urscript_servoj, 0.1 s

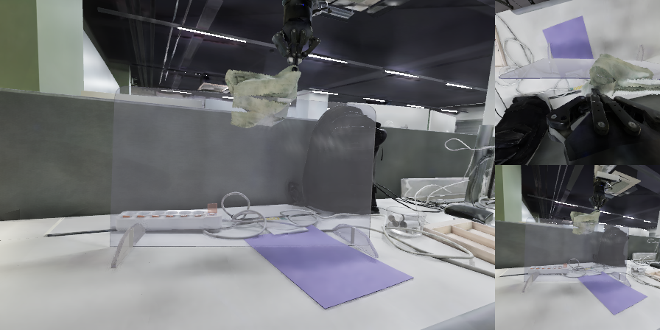R joints -3 13 -4 -82 3 94 7, 620 -62 481, -3 2 -100, 26 97 1, 1. Camera 40 309 282, 91 -39 -10, -39 -92 5
servoj([-0.0488, 0.2235, -0.0769, -1.4372, 0.0526, 1.6441, 0.1181])
rq_move(252)

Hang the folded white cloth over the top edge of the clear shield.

servoj([-0.0351, 0.1534, -0.0768, -1.5960, 0.0206, 1.7566, 0.1387])
rq_move(255)
